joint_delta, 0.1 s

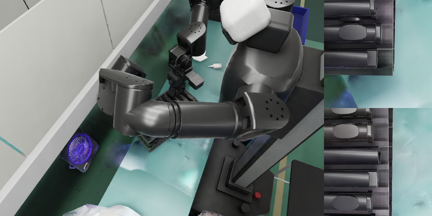R joints -88 -34 104 -136 9 41 79, 286 -38 189, 0 0 -100, 47 88 0, 26. L joints -118 32 -135 -100 -29 -47 -36, 390 153 174, 0 0 -100, 47 88 0, 28. Camera 94 573 1024, 23 -51 -83, -92 -39 -1

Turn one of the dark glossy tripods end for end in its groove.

R502501502499502502498499 L505503498501495502503499
